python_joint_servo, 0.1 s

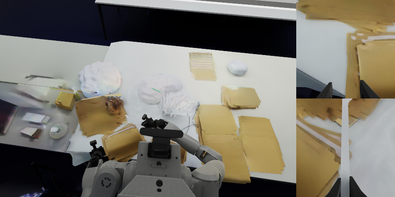R joints -30 -30 62 98 -36 -36 13, 507 115 109, 27 74 -62, 91 -41 -9, 10. L joints -55 16 25 -135 51 37 -23, 262 432 132, 66 22 -72, 41 -91 10, 32. Camera -131 45 1433, 57 3 -82, 7 -100 2
right.servo_j([-0.518, -0.519, 1.083, 1.705, -0.631, -0.635, 0.234])
right.gripper.move(0.010)
left.servo_j([-0.956, 0.271, 0.428, -2.357, 0.885, 0.639, -0.402])
left.gripper.move(0.032)

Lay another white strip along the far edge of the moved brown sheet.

right.servo_j([-0.629, -0.494, 1.174, 1.631, -0.554, -0.554, 0.412])
right.gripper.move(0.004)
left.servo_j([-0.953, 0.273, 0.433, -2.359, 0.890, 0.648, -0.407])
